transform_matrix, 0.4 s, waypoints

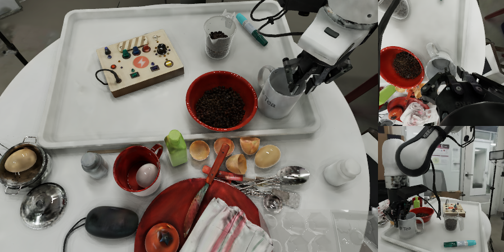R 667 217 80, 1 0 -100, 0 100 0, 29. Camera 994 -33 546, -45 0 -89, 1 100 0
matrix: -1.000 0.001 0.006 0.667 0.001 1.000 0.003 0.217 -0.006 0.003 -1.000 0.080; gripper: 0.029

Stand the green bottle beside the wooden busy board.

matrix: -1.000 0.001 -0.002 0.671 0.001 1.000 0.001 0.201 0.002 0.001 -1.000 0.148
